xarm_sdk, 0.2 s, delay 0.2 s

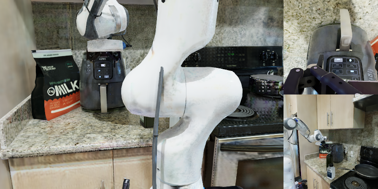R 578 191 264, 49 2 -87, -3 100 0, 87. Camera -454 139 398, 96 -11 -25, -12 -99 0
arm.set_servo_cartesian([578.2, 191.2, 264.2, -179.9, 29.6, -178.1])
arm.set_gripper_position(846)

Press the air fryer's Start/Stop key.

finish()
